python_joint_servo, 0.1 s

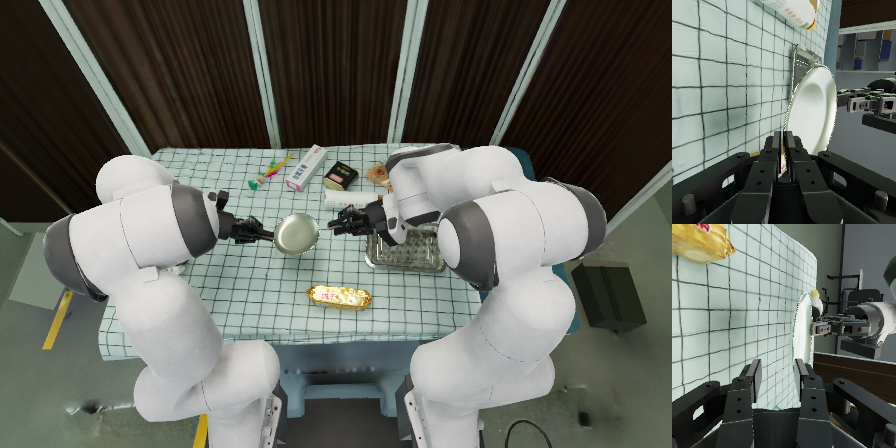R joints 0 7 10 -144 82 120 79, 422 3 168, 0 88 -48, 0 48 88, 30. L joints 11 11 8 -141 -60 106 17, 414 195 148, 0 -87 -50, 1 -50 87, 4. Camera -154 18 1123, 52 -1 -85, -3 -100 -1
right.servo_j([0.003, 0.118, 0.176, -2.513, 1.438, 2.102, 1.379])
right.gripper.move(0.030)
left.servo_j([0.198, 0.187, 0.134, -2.457, -1.054, 1.855, 0.290])
left.gripper.move(0.004)

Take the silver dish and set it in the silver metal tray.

right.servo_j([0.061, 0.050, 0.206, -2.525, 1.406, 2.223, 1.484])
left.gripper.move(0.000)
